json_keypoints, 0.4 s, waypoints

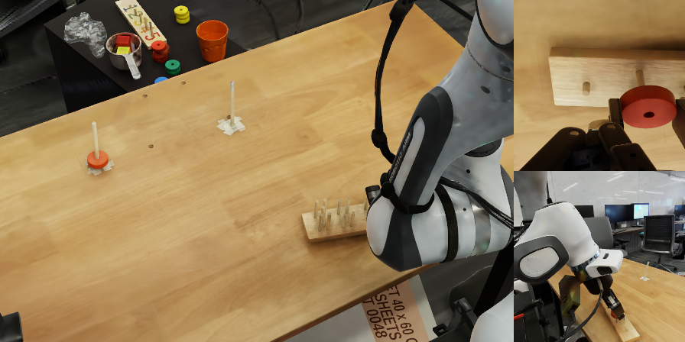R 416 -90 55, 40 -9 -91, 22 98 0, 37. Camera -156 437 1003, 59 -28 -76, -44 -90 0
{"arm": {"points": [368.1, -78.8, 164.4, 409.9, -117.5, 55.0, 422.4, -62.3, 54.9]}}

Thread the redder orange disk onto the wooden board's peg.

{"arm": {"points": [366.2, -79.9, 163.0, 413.6, -101.2, 54.4, 418.1, -81.7, 54.4]}}
